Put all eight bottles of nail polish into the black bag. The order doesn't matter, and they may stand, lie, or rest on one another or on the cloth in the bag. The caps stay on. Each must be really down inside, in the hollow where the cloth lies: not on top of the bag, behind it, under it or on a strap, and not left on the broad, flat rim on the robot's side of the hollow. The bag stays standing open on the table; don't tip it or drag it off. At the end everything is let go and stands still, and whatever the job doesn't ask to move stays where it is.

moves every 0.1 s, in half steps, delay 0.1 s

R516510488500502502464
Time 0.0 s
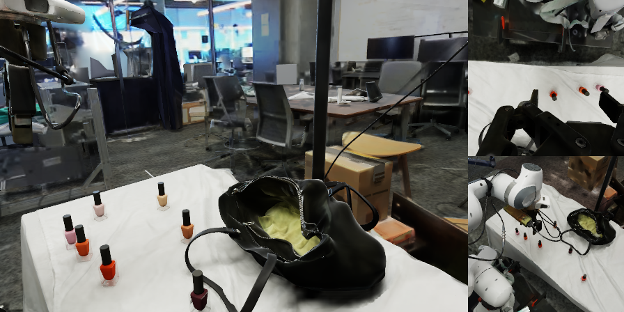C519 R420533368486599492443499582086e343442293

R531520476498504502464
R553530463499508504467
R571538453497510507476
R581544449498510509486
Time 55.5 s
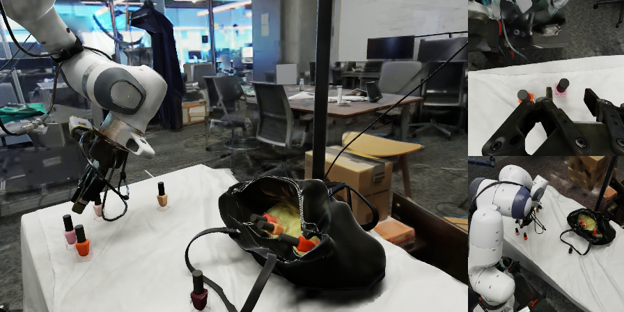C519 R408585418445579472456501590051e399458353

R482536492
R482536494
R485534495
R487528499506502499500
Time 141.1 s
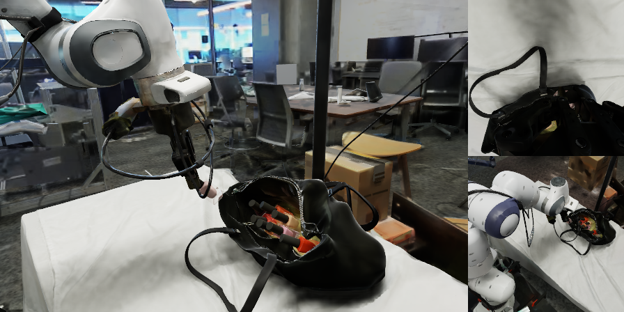C519 R481565398521597511492490599017e389442328

R587482451492476473490
R584484454492478475490
R563488471494484481490
R559492478494486485490
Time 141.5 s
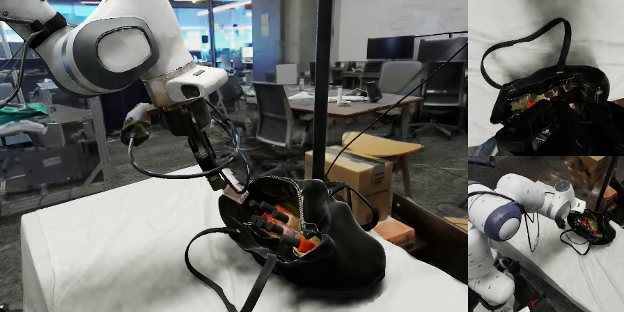C519 R493562390531595511482494598017e390442326

R554496484495486487490
R556498483495486487490
R554502485495488487490
R551504490495490489490
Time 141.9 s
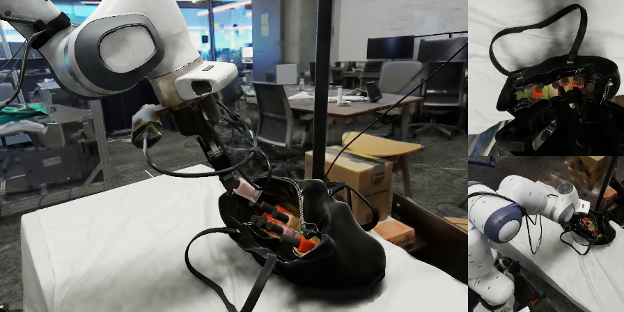C519 R498560386535593512477496597017e391442326

R546506496496492491490
R543506500496492491490
R544506502496494491490
R544504502496494491490
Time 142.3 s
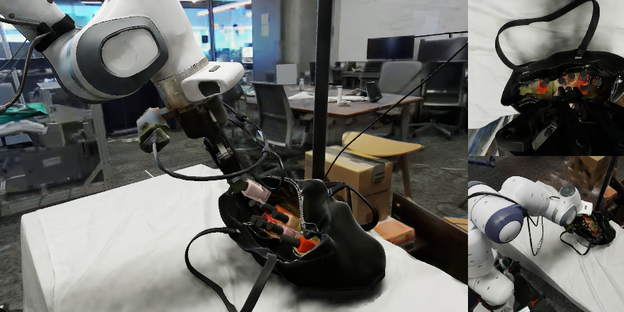C519 R501560383537592512474497597017e392442326

R546504502496494491490
R544504502496494493490
R538504506496494493490
R533504509497494495490
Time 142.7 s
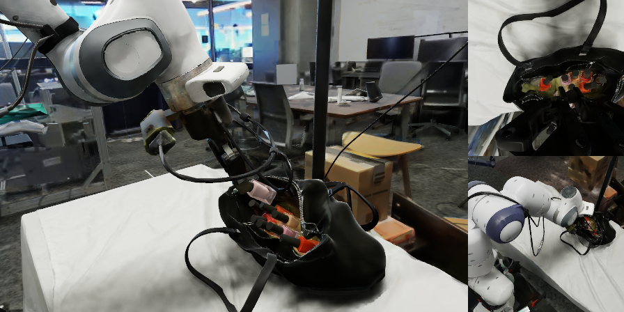C519 R504560382538592512473498596017e393443326

R527504512497496495490
R525504513497496495490
R525504513497496495490
R523506511
